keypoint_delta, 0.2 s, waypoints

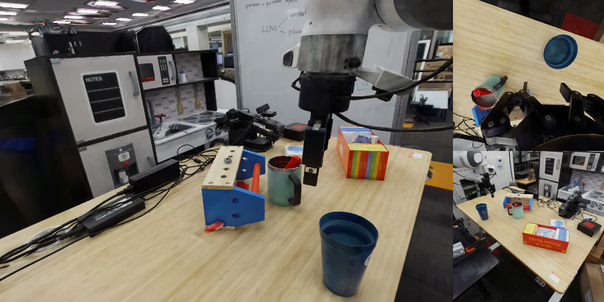R 140 202 388, -5 100 1, -44 -1 -90, 71. Camera 386, -2 36 93, 100 6 0

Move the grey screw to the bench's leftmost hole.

R465508542492500497503499502
